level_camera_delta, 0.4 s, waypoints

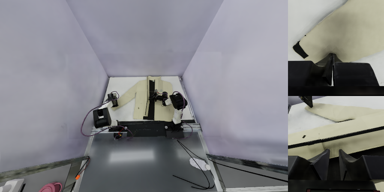R 65 881 492, -97 10 23, 24 14 96, 21. L -357 934 419, -11 89 44, 98 1 22, 0. Camera 959, -1 86 51, 100 1 0

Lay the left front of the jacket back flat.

R560523480490524461501 L505501484491500497500
